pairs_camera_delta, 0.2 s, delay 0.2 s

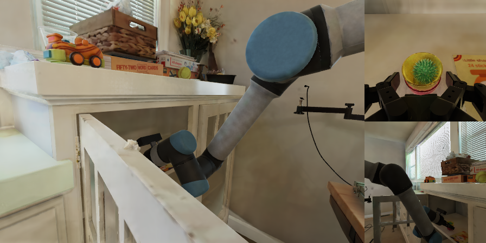R -184 184 700, -68 43 60, 61 -12 78, 76. Camera 352, 5 -98 -19

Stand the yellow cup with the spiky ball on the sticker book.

position x=-3 y=-27 z=-2 rotation rx=+0.1 ry=+0.0 rz=+0.0
